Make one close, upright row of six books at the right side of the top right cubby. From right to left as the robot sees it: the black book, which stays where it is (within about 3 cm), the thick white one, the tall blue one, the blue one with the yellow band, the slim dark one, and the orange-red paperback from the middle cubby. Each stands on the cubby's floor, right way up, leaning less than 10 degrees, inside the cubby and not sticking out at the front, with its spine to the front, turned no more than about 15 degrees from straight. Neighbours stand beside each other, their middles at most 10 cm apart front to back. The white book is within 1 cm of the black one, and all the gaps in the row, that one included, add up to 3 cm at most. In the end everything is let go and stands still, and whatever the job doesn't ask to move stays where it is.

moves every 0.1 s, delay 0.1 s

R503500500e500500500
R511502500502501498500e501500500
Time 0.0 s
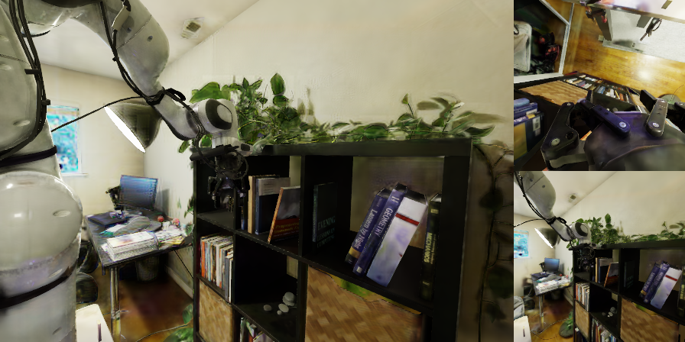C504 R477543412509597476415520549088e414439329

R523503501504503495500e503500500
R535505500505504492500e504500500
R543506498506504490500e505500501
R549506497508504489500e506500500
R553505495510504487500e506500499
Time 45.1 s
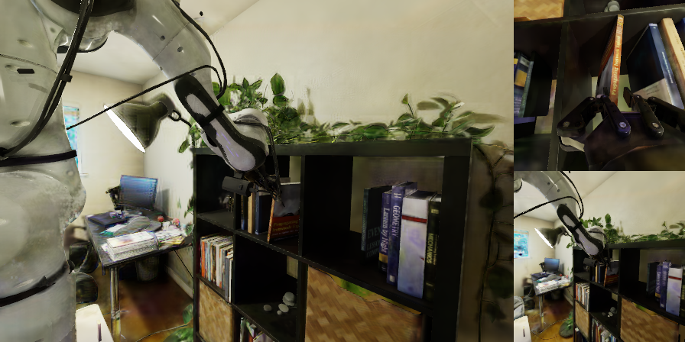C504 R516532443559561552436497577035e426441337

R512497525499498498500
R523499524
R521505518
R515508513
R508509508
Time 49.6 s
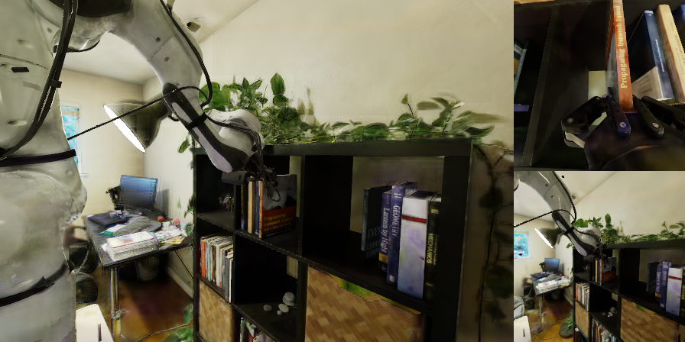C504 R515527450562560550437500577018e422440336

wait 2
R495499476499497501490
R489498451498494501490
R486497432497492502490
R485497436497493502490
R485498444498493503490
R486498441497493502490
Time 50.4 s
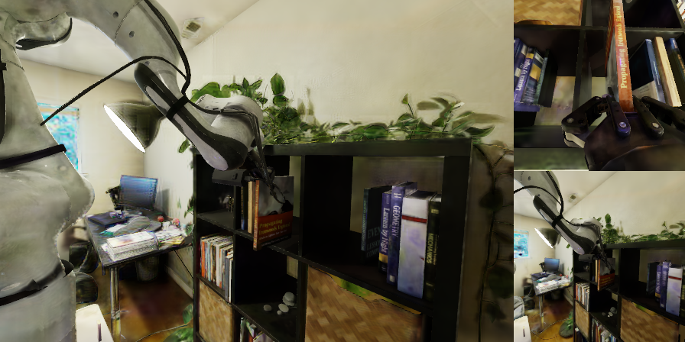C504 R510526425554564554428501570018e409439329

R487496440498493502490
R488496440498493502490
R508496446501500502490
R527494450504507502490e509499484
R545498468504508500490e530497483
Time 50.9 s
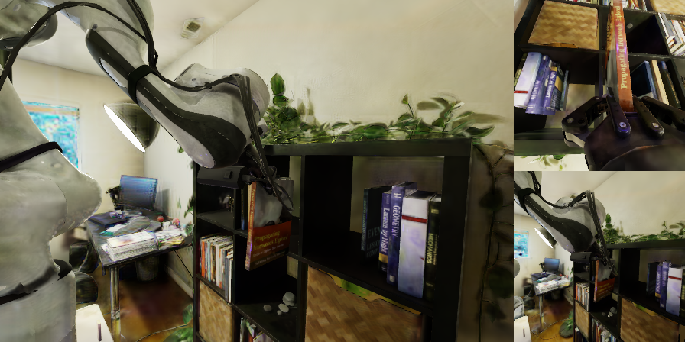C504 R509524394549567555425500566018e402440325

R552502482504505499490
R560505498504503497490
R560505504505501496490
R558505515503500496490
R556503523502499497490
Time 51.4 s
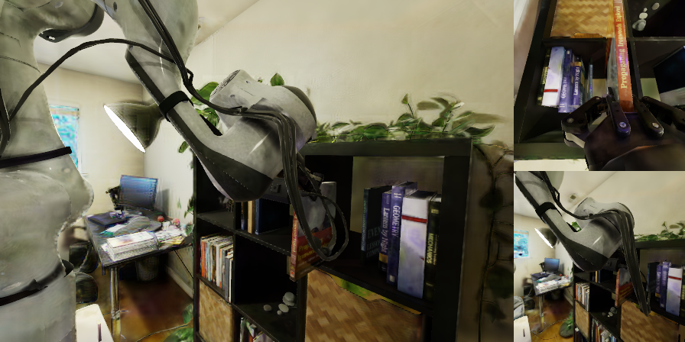C504 R537527387556562555431499572018e424440323

R553500533
R551499537
R545500535
R541500531
R533502524500501500490
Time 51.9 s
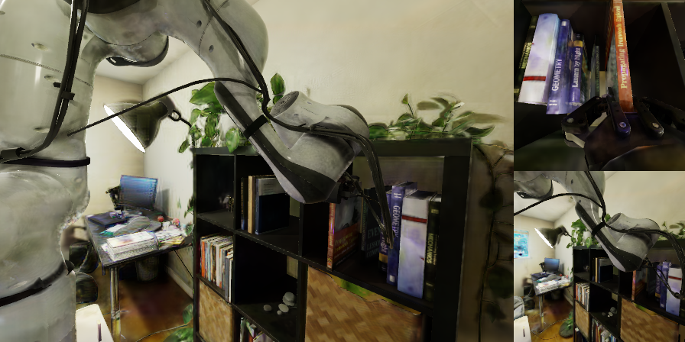C504 R563528403557560556430500572018e447447333

R529502521
R519501512
R514501503
R509500494
R507500494
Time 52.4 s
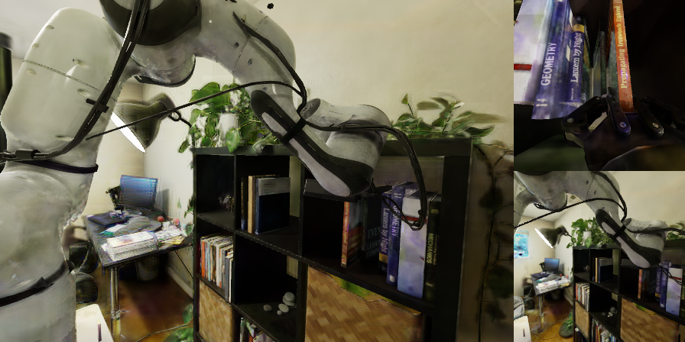C504 R574529409558560555431500573018e458453339

R506500495
R506501494
R507501493
R507500493e506503492
R507500494e507503491
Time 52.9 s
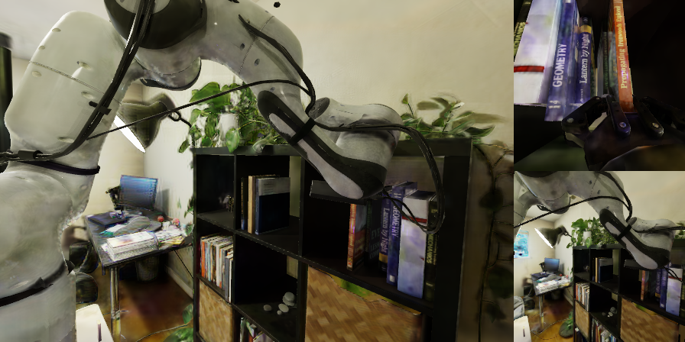C504 R577530406557560555431500572018e460454338

R508500493
R507501495
R506501497
R506501494
R507501492
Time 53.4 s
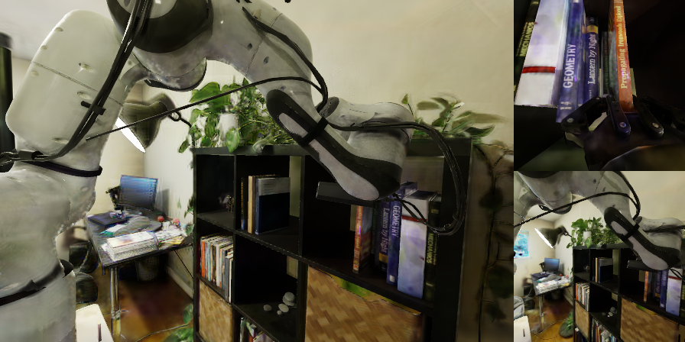C504 R580530403557560555431500572018e463456336

R505506495
R504510498e505502490
R503508498e504501490
R502503497
R502501497
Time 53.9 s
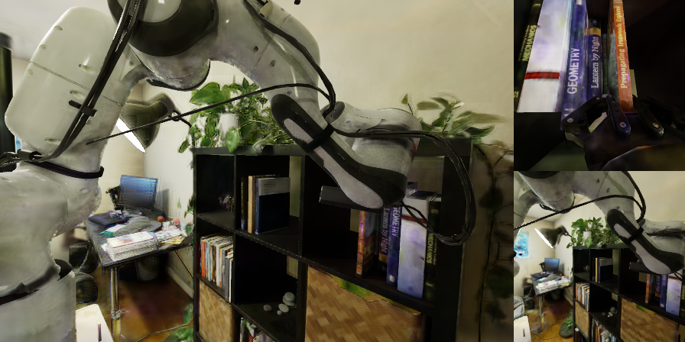C504 R582533402557560556430499572018e465457333

R502501498
R502501498
R502501497
R502501497
R502501497
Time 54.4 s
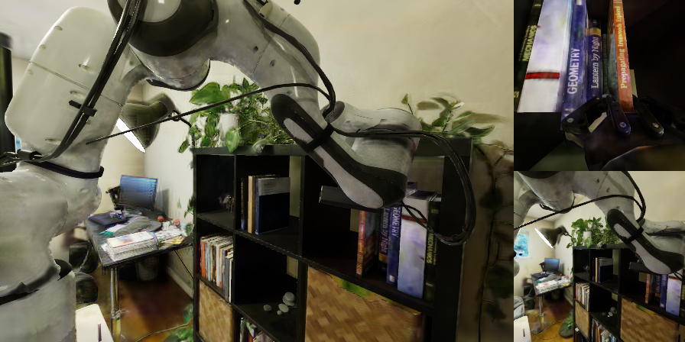C504 R581533402557560556430499572018e465457333

R502501497
R502501497
R502501497
R502501497
R502501497
R501499499499501500514
R499497501499501500508
R499497500499501500508
R495500503
R486503495
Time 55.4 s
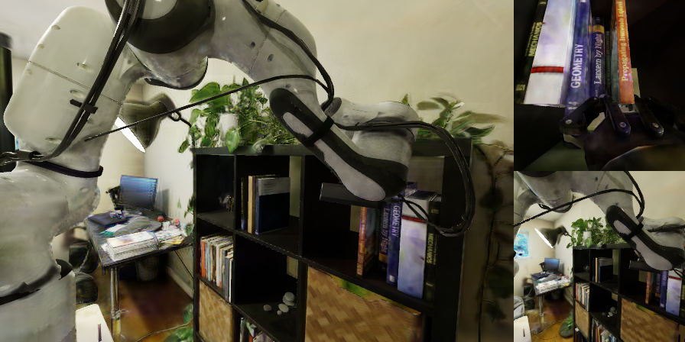C504 R583531401559560554432501574025e464456334

R478500487
R500500500500500500500
R500500500
R501503507
R491503496
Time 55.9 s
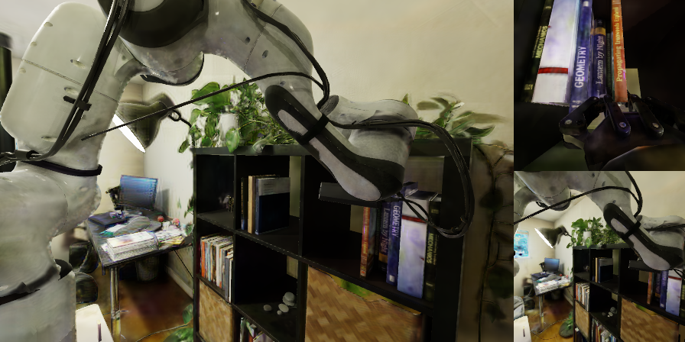C504 R581530399560560553433502574026e462455333

R494500500
R498502505
R497502505
R497502503
R498501501
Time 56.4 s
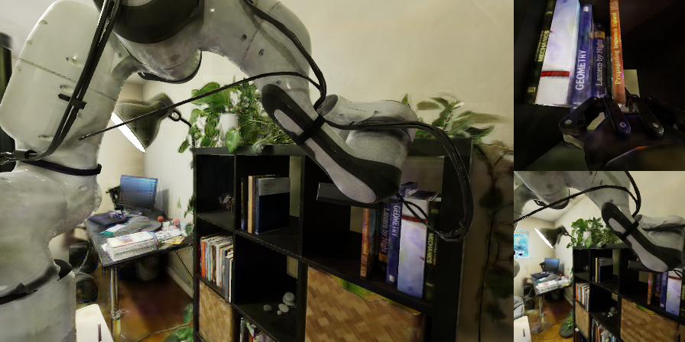C504 R580530398559560553432501574026e461454332

hold
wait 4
R498499500501499501509
R497498501501498501509
R496496498501497501510
R495494495500497500500
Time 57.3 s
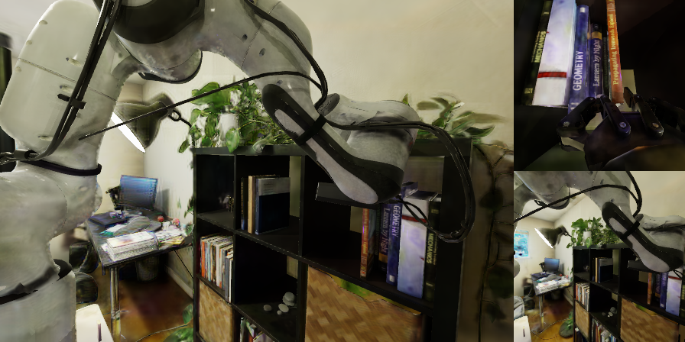C504 R578530398557561556431499572035e461454331

R492492490500497500500
R490490487
R487489484499499501500
R486488482e487491484
R482488478498501502500
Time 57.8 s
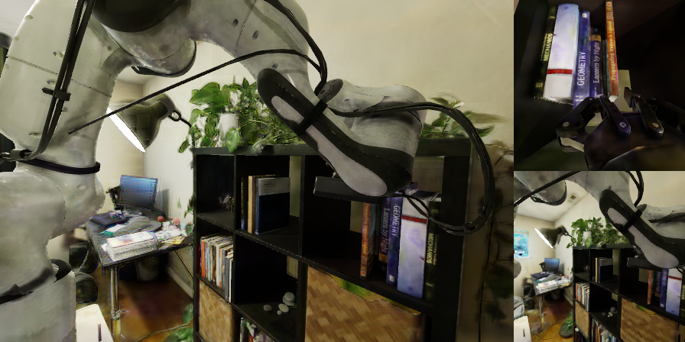C504 R573525393554561558428499569037e458452328

R478491476498501502500
R476497481498501502500
R481499483498501502500
R483503486498501502500
R484500486498501502500
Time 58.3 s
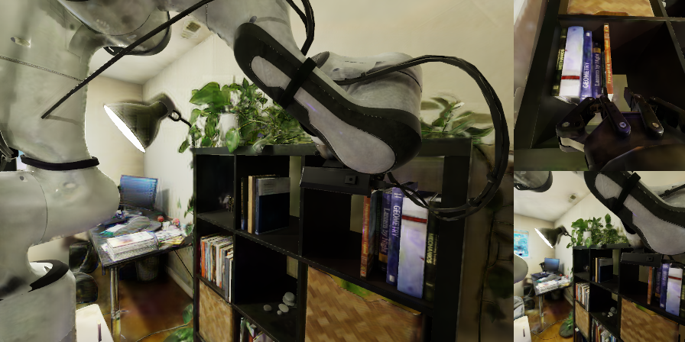C504 R563523382553565555428499570037e450447322

R490500491
R496500497
R501500503
hold
hold
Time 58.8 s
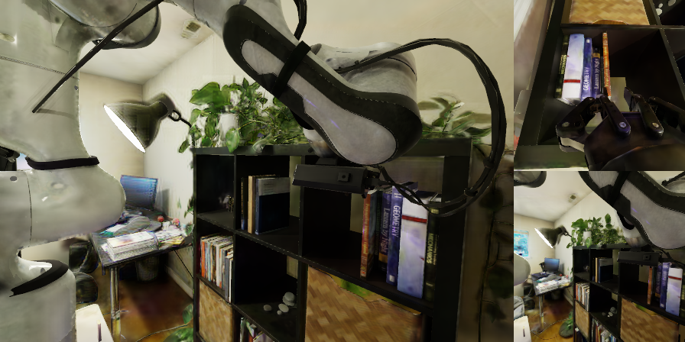C504 R560522380552566554429499570037e446446320

hold
hold
hold
hold
hold
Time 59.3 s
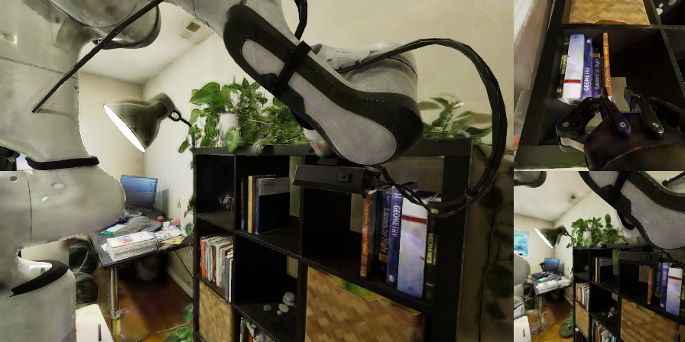C504 R560522379552566554429499570037e447446320

hold
hold
hold
hold
hold
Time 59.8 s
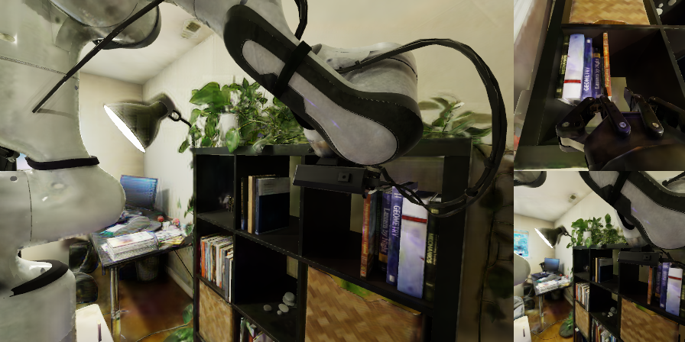C504 R560522379552566554429499570037e447446320

hold
hold
hold
hold
hold
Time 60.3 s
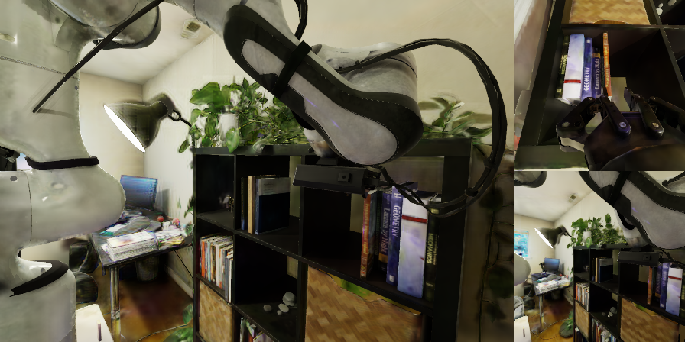C504 R560522379552566554429499570037e447446320

done
